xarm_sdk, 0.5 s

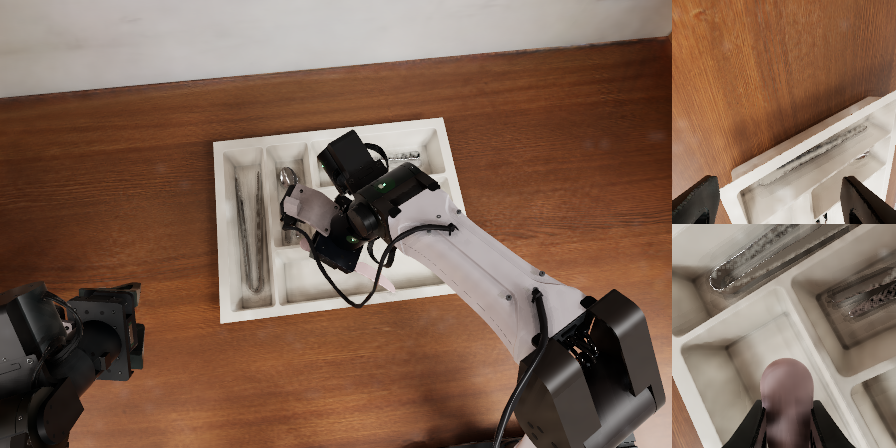R 345 8 100, 0 46 -89, 87 -45 -23, 20. L 273 267 162, 54 -10 -84, 83 -13 55, 58. Camera 162 9 756, 32 -5 -95, -11 -99 1
right.set_servo_cartesian([345.2, 8.3, 100.3, -165.8, -23.3, 57.1])
right.set_gripper_position(183)
left.set_servo_cartesian([273.1, 266.7, 162.0, 146.8, 0.6, 80.6])
left.set_gripper_position(528)

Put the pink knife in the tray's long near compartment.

right.set_servo_cartesian([321.1, -27.2, 79.0, -180.1, -9.6, 90.9])
right.set_gripper_position(0)
left.set_servo_cartesian([252.0, 291.5, 162.9, 156.8, -9.7, 78.1])
left.set_gripper_position(538)
